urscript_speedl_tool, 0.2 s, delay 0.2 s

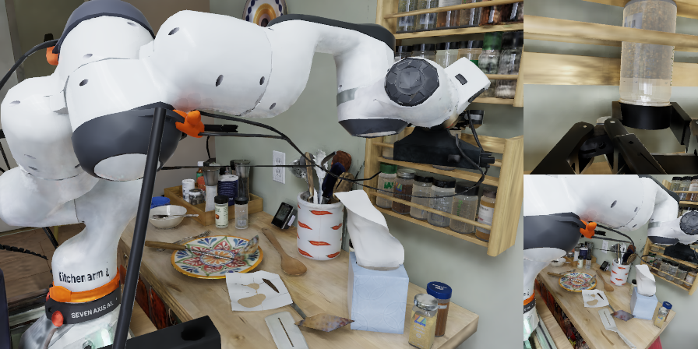R 399 109 806, 57 27 77, -81 1 59, 48. Camera 542, 0 26 96, 100 0 0

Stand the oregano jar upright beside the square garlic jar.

speedl(in_tool([-0.011, 0.003, -0.021, 0.02, -0.22, -0.06]), a=5)
rq_move(232)
